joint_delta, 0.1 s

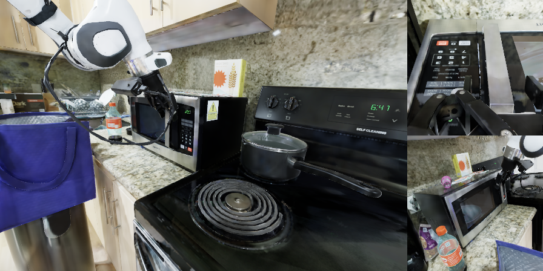R joints -3 4 5 -125 0 160 1, 666 28 209, 51 3 -86, -4 100 1, 66. Camera 318 -464 313, 71 65 -27, 68 -73 6

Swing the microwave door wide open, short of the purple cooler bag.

R500504498508494492503461
